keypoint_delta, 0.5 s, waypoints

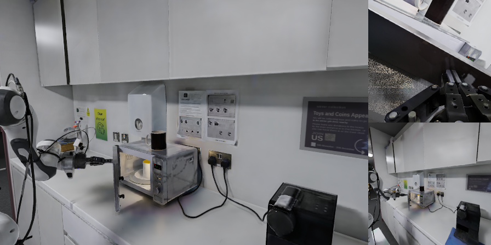R -381 353 1057, 95 11 31, 32 -47 -82, 2. Camera 579, 0 14 99, 100 0 0

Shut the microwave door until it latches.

R584514507499489505495485518
